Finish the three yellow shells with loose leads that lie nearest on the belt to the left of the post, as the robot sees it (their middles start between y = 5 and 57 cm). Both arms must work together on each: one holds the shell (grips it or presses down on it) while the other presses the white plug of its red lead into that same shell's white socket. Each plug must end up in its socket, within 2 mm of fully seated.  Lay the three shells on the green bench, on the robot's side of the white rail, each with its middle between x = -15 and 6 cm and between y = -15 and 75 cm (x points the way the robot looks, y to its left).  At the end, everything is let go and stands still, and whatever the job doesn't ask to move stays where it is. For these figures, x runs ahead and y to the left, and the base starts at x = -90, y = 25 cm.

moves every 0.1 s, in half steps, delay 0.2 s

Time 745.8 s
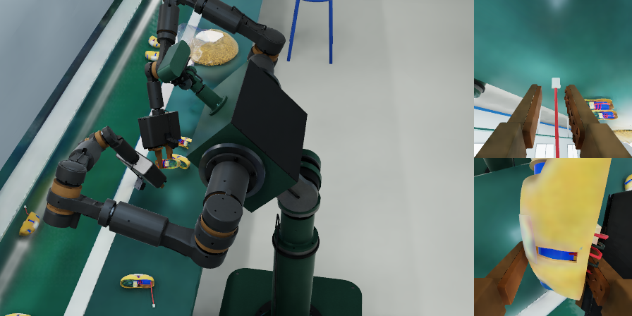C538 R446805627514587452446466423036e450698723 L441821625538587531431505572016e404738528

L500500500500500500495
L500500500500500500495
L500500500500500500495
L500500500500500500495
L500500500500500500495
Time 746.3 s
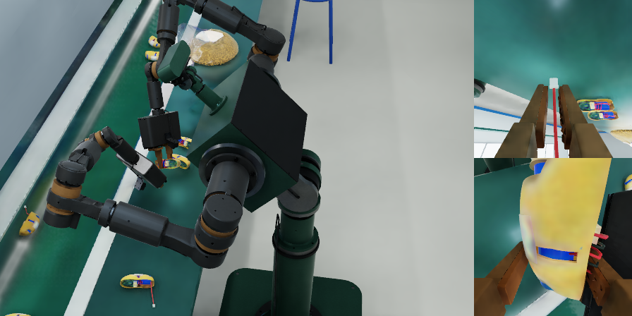C538 R446805627514587452446466423036e450698723 L441821625538587531431505572006e404738528

hold
hold
L500500500500500500508
hold
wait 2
R498498502500502500500 L495492497501486492500
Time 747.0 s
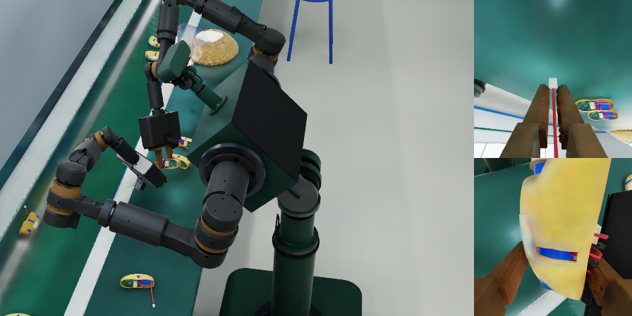C538 R446805627514587452446466423036e450698724 L441821625538587531431505572005e404738528

R496496503500506500500 L493482495499474482500
R497496505500506500500 L491480493499470480500
R497496505500506500500 L489480494501470480500
R496496503 L491480493501470480500
R494496503500504500500 L491482493499470480500
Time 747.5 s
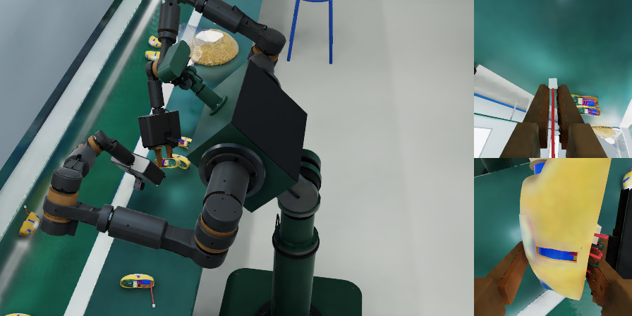C538 R446804627512586451444466425036e451697724 L439818624542582538420514558005e402739522

R495496505500506500500 L489480494499470480500
R495496505500506500500 L489480494499470480500
R497496505500506500500 L491480493499470480500
R496496503500506500500 L491480493499470480500
R494496503500506500500 L491480495499470480500
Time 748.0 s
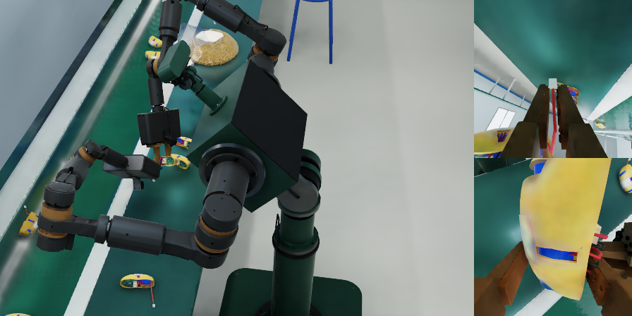C538 R445803628510586450440466428036e453695724 L437812623544574550411530534005e401740512

R495496505500506500500 L491480497499470480500
R495496505500506500500 L491482497499470480500
R497498505500506500500 L491482497497470480500
R497498505500506500500 L493480497497470480500
R497496505 L494480499497470482500
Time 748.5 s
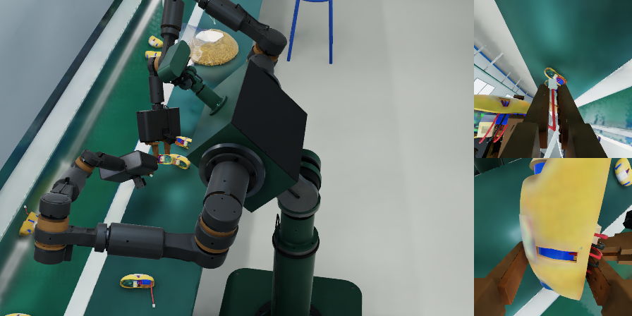C538 R443802629507586450436465431036e455693724 L435807623542567562413548507005e401740503

R494496503500504500500 L494480499497470482500
R494496503500506500500 L494480499497470480500
R495496505502506500500 L494480499497470480500
R497496505502506500500 L496480501497470480500
R496496503500506500500 L498480502497470480500
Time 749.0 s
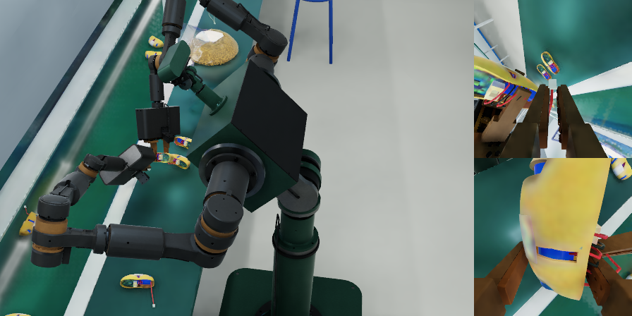C538 R442801630505586450433466435036e457691724 L433802623534562571425563481005e402736497

R494496503500506500500 L498482502497470482500
R496498503 L500490500498484490500
R498498502 L502490502496486490500
R498498502500504500500 L501486506496480486500
R496498503 L503488506496484490500
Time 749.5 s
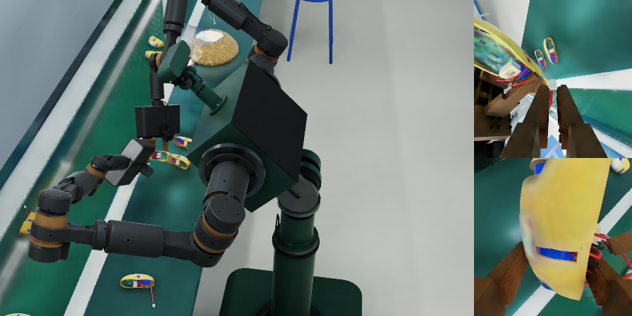C538 R441800631503587450430466437036e458689724 L433797624526559577442573463005e404729495

R496498503500504500500 L503490504496484490500
R498498502 L503490504498484488500
L503490504498484490500
R498500502500502500500 L503492504497486492500
R498498502 L503492504497488492500
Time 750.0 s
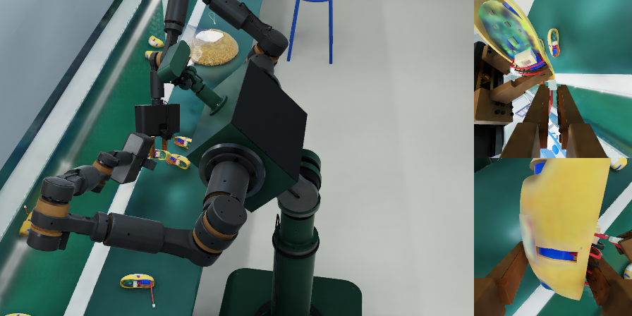C538 R441800632501586450428466440036e460688724 L433794625519558579457577453005e406723497

R498498502500502500500 L501492504499490492500
R498500500500504500500 L502494502499490494500
R498500500 L502494502499490494500
L502494502497492494500
R500500502 L500494502497492496500
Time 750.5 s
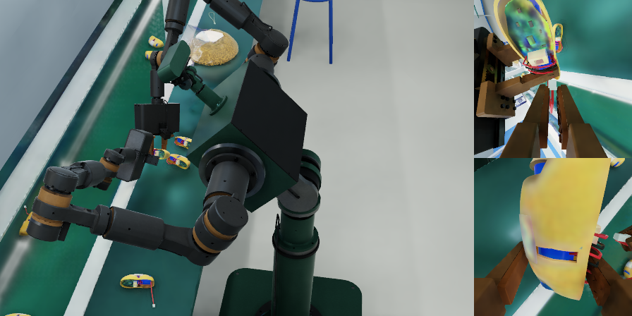C538 R440799632500586450426466442036e460688724 L433792626515559580468579448005e408718499

R498500502 L500496502500494498500
R498498500500502500500 L502498502499496496500
L502498502499494494500
R498500502500502500500 L500496502499494496500
L500496502499494496500
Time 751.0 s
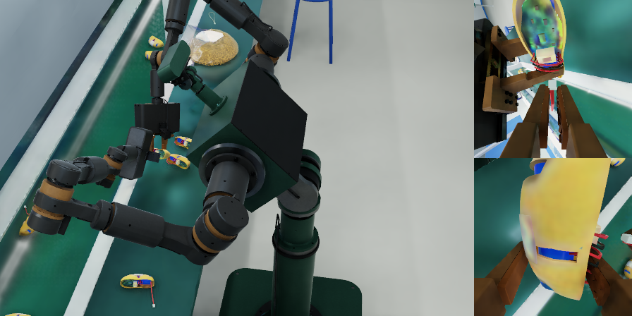C538 R440799632500586450426466442036e461687724 L433791626512559580475579445005e409715500

R498498500 L500496502499494496500
R498498500500502498500 L502496502499494496500
L502496502497494496500
L500496500497494496500
R498500502500502500500 L500496502499494496500
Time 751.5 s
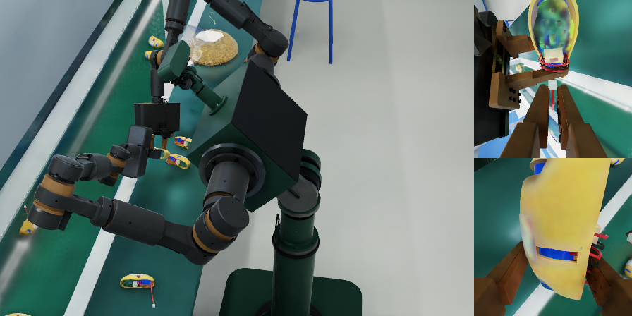C538 R440799633500587450426466442036e461687724 L434789627510559580481580443005e410712501

L500498502499494496500
hold
hold
hold
hold
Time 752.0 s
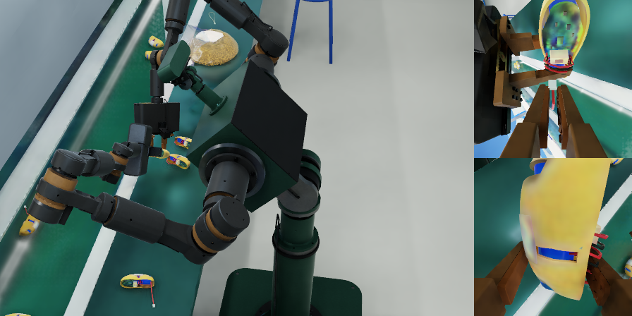C538 R440799633499586450425466443036e461687724 L434789627508560580486580441005e412710502

L502502500
L504504499
L504504499
L502504500
L502504500
L504504499
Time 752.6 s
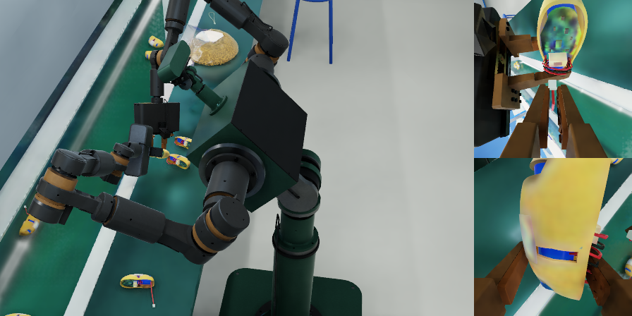C538 R440799633499586450425466443036e461687724 L434789627508560580486580441005e411710502

L504504499
L504506499
L502506500
L502504500
hold
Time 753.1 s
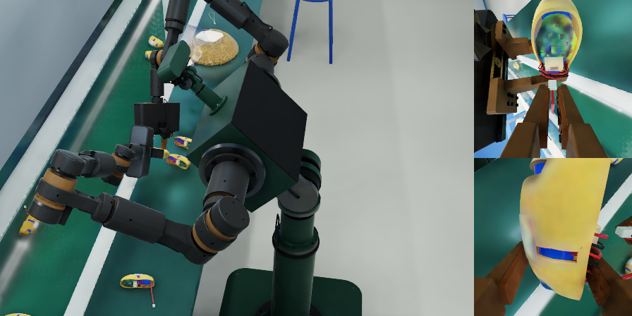C538 R440799633499586450425466443036e461687724 L435790627508560580486580441005e411711503

hold
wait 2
L502502502
L502502502
L502504502
L502504502
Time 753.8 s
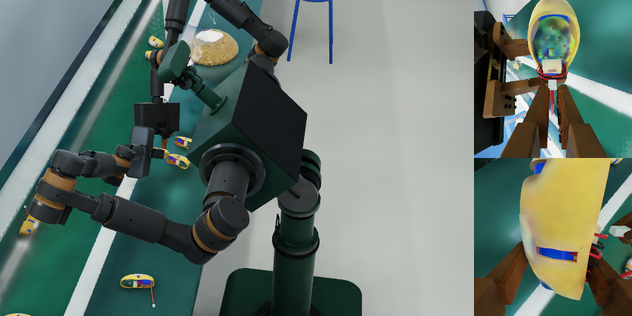C538 R440799633499586450425466443036e461687724 L435791627508560580486580441005e411711503

L505504503
L504502501
L504502501
L504504501
L504504501
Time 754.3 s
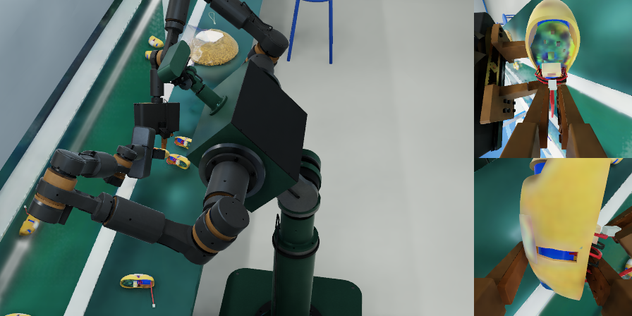C538 R440799633499586450425466443036e461687724 L436791628507560580486580441005e411711504

L502502502
L502502502
L504504501
L505504503
L502504502
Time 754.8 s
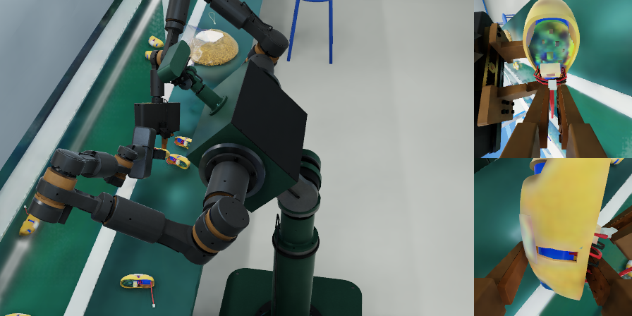C538 R440799633500587450425467443036e461687724 L436792628507560580486580441005e410712505

L504504501
L504504501
L504504501
L504502501
L500500500
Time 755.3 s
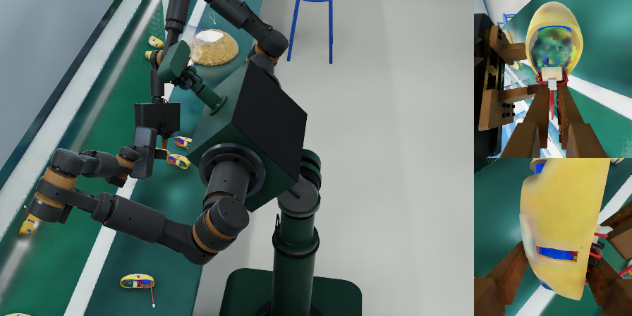C538 R440799633500587450425467443036e461687724 L437792629507560580487580442005e410712506

L500500500
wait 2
L502502502
L503502504
L503502504
L503502504
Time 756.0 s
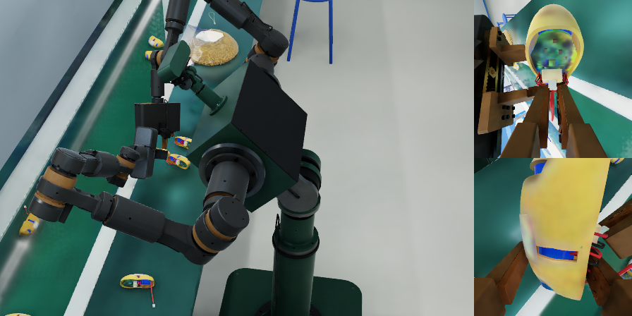C538 R440799633500587450425467443036e461687724 L437792629507560580486580441005e410712506

L503502504
hold
hold
hold
hold
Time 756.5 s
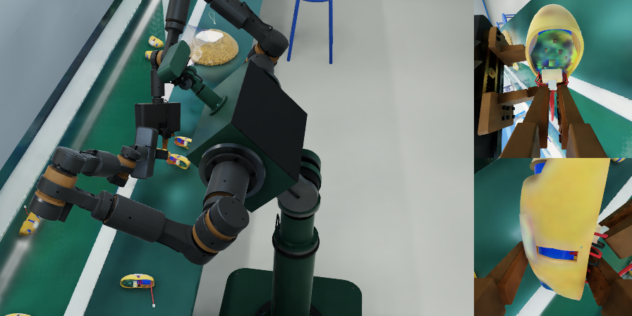C538 R440800634500587451425468443036e461687724 L437793629507560580486580441005e410712507

L497496496500500500514
L495494493500500500507
L493496495
L496496499
L496496499
L496498499
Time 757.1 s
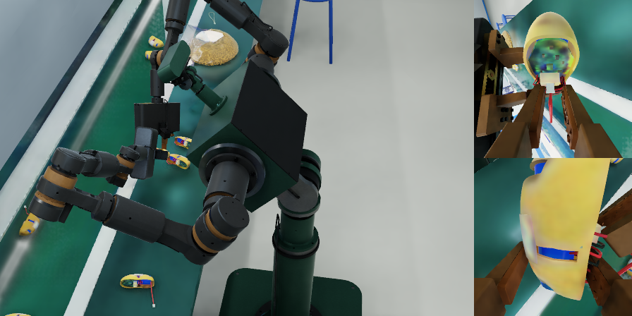C538 R440799633500587450425467443036e461687724 L438792628508560579487580441012e410712506

L496498499
hold
hold
hold
hold
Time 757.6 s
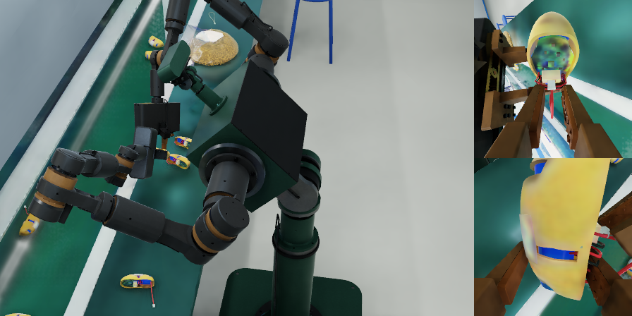C538 R440799633500587450425467443036e461687724 L437792628508560579486580441012e411711505

L499492504
L499484508
L501490506
L503498504
L502502502
L504504501
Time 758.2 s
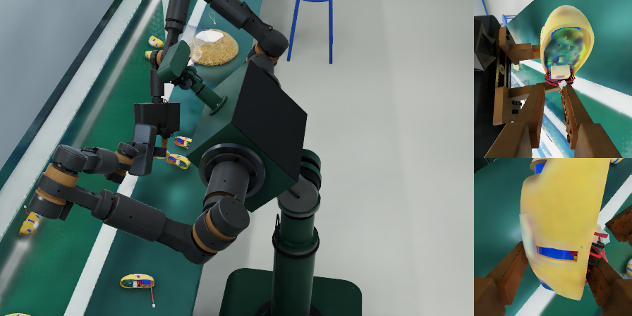C538 R440799633500587450425467443036e461687724 L437790629508560579486579441012e412710505

L504502501
L502502502
L502502502
L504504501
L504504501
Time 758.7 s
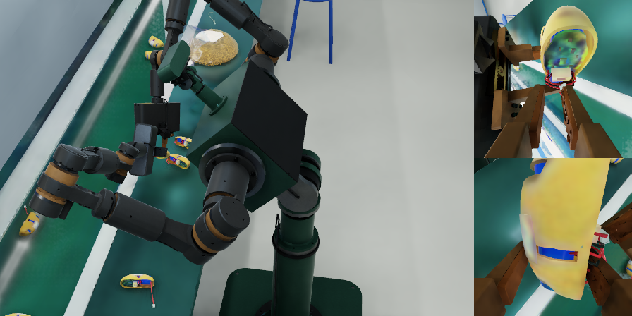C538 R440799633500587450425467443036e461687724 L437790629507560579486579441012e411710506

L504502501
L504502501
hold
hold
hold
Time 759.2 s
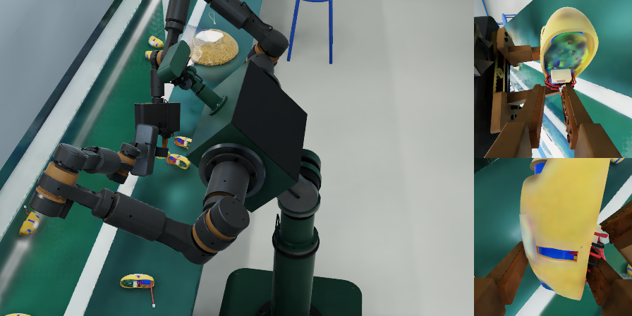C538 R440799633500587450425467443036e461687724 L438791630507560580486580441012e412710506

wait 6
L487474468500500500510
L473448435500500500510
L475462458
L490488489
hold
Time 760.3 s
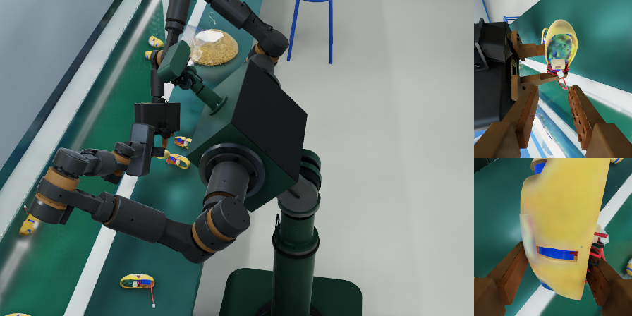C538 R440799633500587450425467443036e461687724 L436785622508560580486580441022e414707498

hold
hold
hold
hold
hold
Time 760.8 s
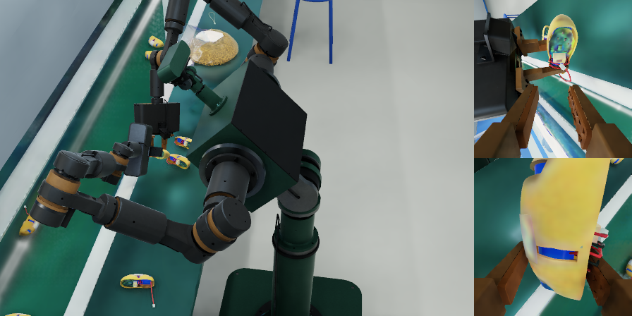C538 R440799633500587450425467443036e461687724 L435784621507560580486580441022e415706495

hold
hold
hold
hold
hold
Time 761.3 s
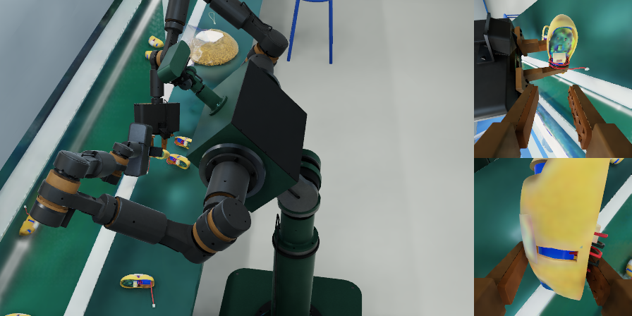C538 R440799633500587450425467443036e461687724 L435784621507560580486580441022e415706495

hold
hold
hold
hold
hold
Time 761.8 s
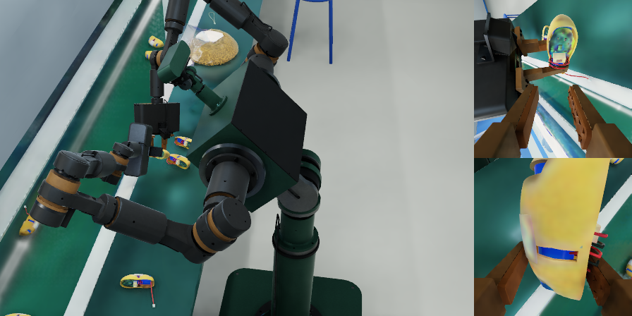C538 R440799633500587450425467443036e461687724 L435784621507560580486580441022e415706495

hold
hold
hold
hold
hold
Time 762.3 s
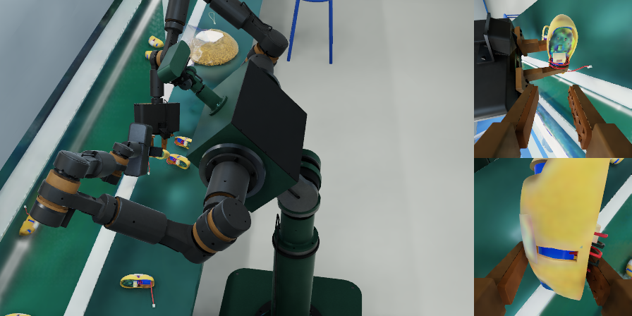C538 R440799633500587450425467443036e461687724 L435784621507560580486580441022e415706495

hold
hold
hold
hold
hold
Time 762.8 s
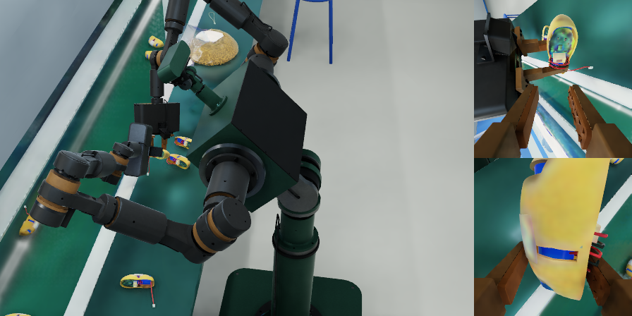C538 R440799633500587450425467443036e461687724 L435784621507560580486580441022e415706495

hold
hold
hold
hold
hold
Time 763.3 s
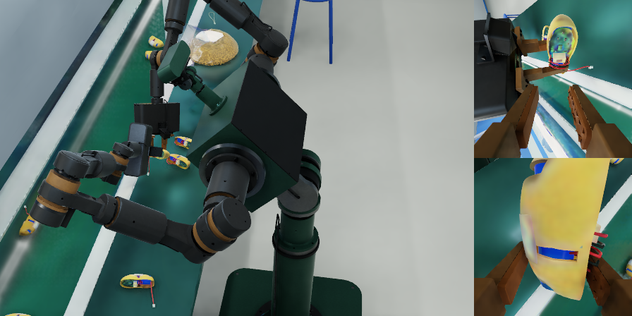C538 R440799633500587450425467443036e461687724 L435784621507560580486580441022e415706495

hold
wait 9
L492502489500504502514
R502500498 L487502480501508504514
L482502477501508504507
L488500486
